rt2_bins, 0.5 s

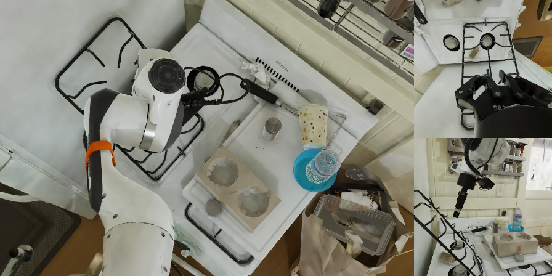R 484 321 288, 2 30 -95, -96 28 7, 33. Camera 210 -6 1512, 21 11 -97, 47 -89 0

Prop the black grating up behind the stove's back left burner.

0 129 130 125 130 126 144 160
